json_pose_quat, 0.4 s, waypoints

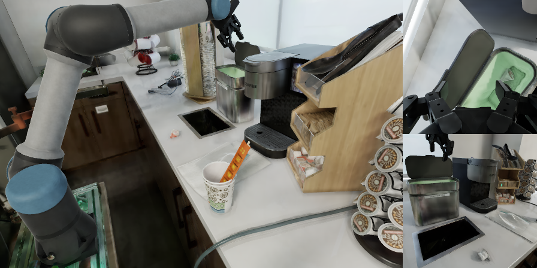R 780 323 340, 57 -7 -82, -75 -44 -49, 70. Camera 211 -548 497, 33 80 -50, 90 -43 -9
{"arm": {"position": [0.780, 0.323, 0.340], "rotation": [0.131, -0.805, 0.511, -0.271], "gripper": 0.070}}

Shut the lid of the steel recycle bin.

{"arm": {"position": [0.793, 0.323, 0.341], "rotation": [0.132, -0.805, 0.511, -0.271], "gripper": 0.071}}
